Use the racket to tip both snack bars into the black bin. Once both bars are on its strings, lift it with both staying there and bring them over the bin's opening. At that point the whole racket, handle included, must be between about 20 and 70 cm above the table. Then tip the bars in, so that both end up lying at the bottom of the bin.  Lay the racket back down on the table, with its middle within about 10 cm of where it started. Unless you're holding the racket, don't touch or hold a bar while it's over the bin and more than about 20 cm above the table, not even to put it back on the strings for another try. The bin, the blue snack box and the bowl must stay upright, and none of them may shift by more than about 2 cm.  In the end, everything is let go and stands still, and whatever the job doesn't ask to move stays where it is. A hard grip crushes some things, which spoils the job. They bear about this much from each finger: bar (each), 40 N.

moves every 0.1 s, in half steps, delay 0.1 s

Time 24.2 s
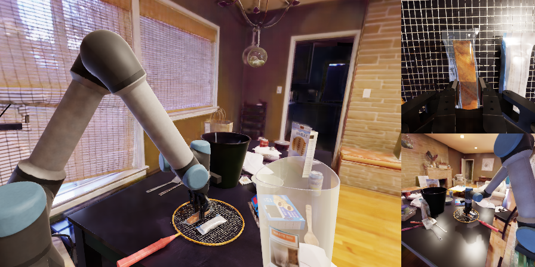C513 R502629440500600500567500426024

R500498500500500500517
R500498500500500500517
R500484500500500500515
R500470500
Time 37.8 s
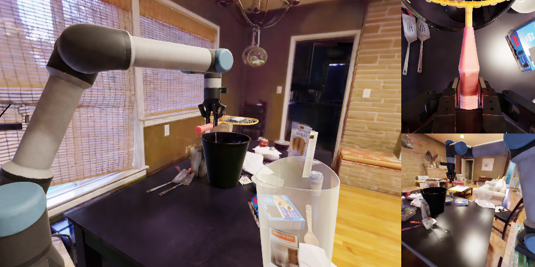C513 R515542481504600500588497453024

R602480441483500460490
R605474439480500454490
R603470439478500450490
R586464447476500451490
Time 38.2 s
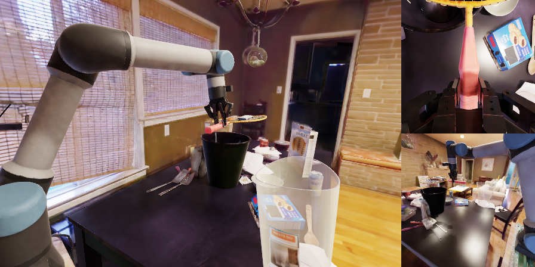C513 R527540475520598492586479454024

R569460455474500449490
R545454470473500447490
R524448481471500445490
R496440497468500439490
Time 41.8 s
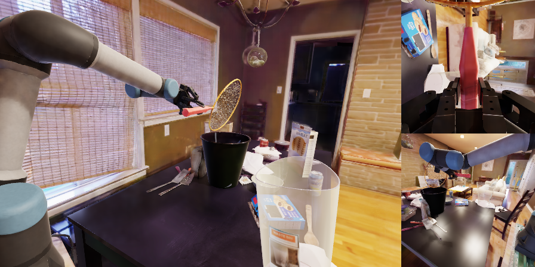C513 R500524463579546459539411476024

R398546307555512586490
R396546307557512586490
R394546309557512586490
R395556313557512584490
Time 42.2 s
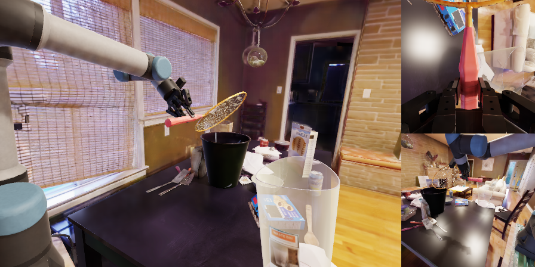C513 R488530440554579469565438456024

R397566319554512582490
R403592333551514574490
R411614346548516567490
R424642370541516553490
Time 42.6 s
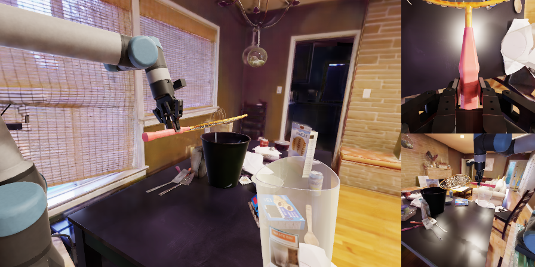C513 R477540418522597486578474443024

R436664391534516544490
R452682417526516531490
R464696438519516522490
R477706457512516513490
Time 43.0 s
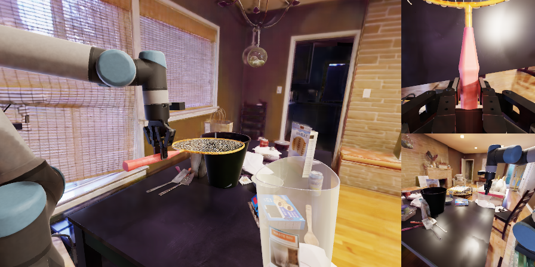C513 R469560405504600498576496435024

R484710470507516507490
R489714477504516503490
R490716481502516500490
R490708483502516500490
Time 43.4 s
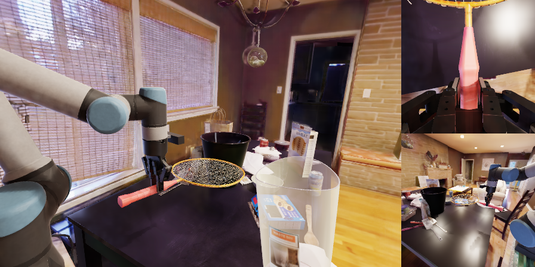C513 R468586402501600501572500431024

R490702485502514500490
R493682489502512500490
R493666491500508500490
R495646495
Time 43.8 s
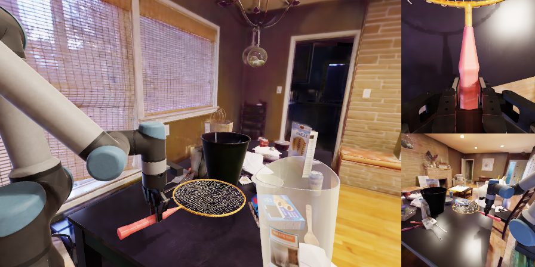C513 R467610400501600501568500427024

R498632496
R498608496
R500588498
R500566498
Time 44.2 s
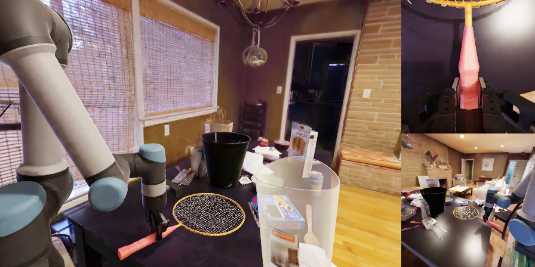C513 R467625400501600501568500426024

R500552498
R500534498
R502520498
R502510500
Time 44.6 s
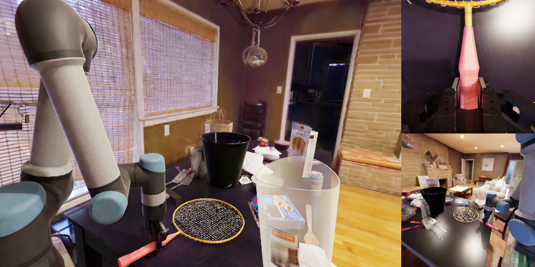C513 R467631400501600501568500426024

R502504500
R502502500
R502500500500502500527
R502500500500502500527
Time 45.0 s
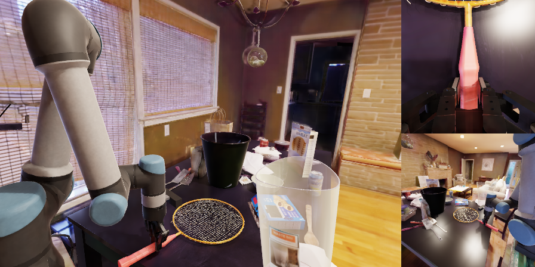C513 R467631400501600501568500426024

R502498500500500500527
R502498500500500500527
R502484500500500500523
R500472498500500500508
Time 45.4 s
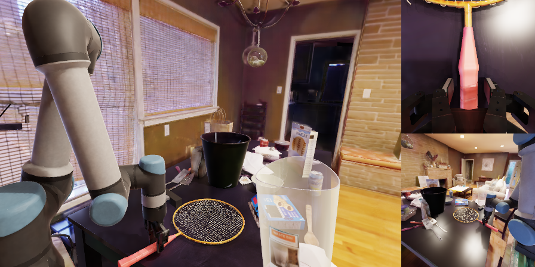C513 R467631400501600501567500426051

R498434498
R498402496
R491368491
R486342486
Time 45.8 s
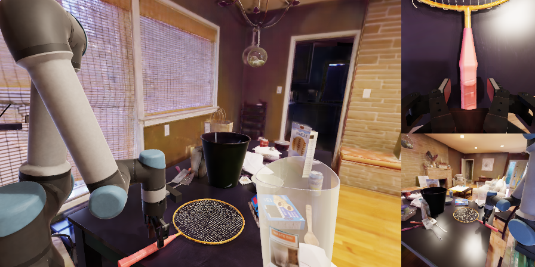C513 R467623400501600501567500426051

R480332482498500502500
R477328481
R478356483
R482384486
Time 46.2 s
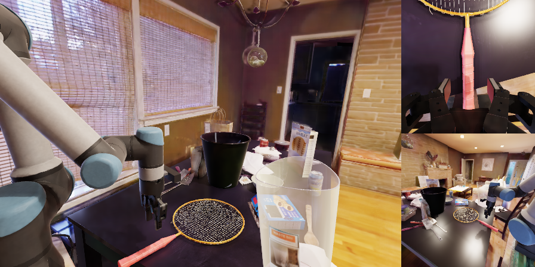C513 R465603398500600501567500426051

R487422492
R491454495
R496474497
R498488498
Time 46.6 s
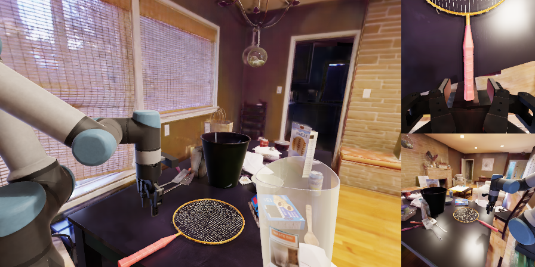C513 R463595397500600500567500426051

R500494500
R500496500
hold
hold
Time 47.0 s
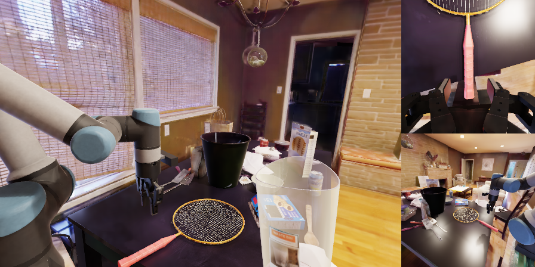C513 R463594397500600500567500426051

hold
hold
hold
hold
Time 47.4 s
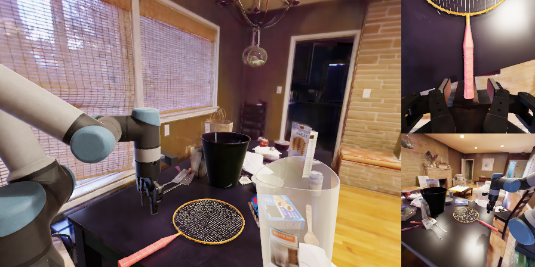C513 R463594397500600500567500426051

hold
hold
hold
hold
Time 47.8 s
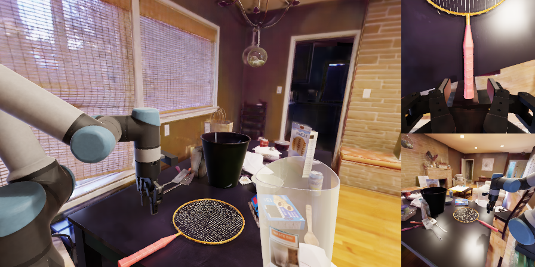C513 R463594397500600500567500426051

hold
hold
hold
hold
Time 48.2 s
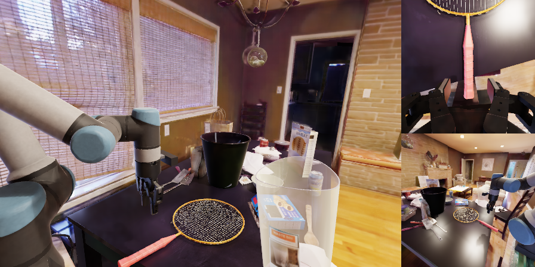C513 R463594397500600500567500426051

done
